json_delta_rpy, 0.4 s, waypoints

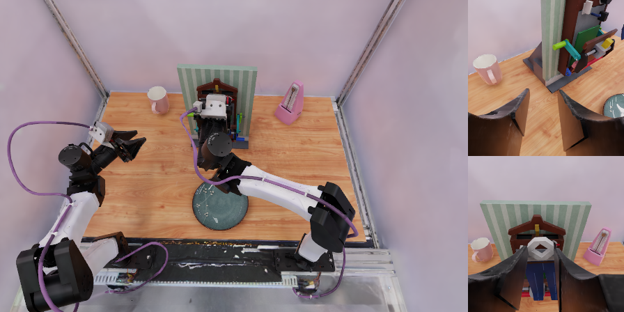R 354 -6 391, 98 -5 19, -6 -100 1, 34. L 332 253 255, 80 -60 4, -60 -80 -1, 38. Camera -120 -49 917, 50 -1 -86, 1 -100 2

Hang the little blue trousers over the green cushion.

{"right": {"position": {"x": 31.6, "y": 6.2, "z": 13.8}, "rotation": {"roll": 1.4, "pitch": -3.2, "yaw": 2.0}, "grip": 0.00}, "left": {"position": {"x": 0.0, "y": 0.0, "z": 0.1}, "rotation": {"roll": 0.1, "pitch": -0.1, "yaw": 0.0}}}
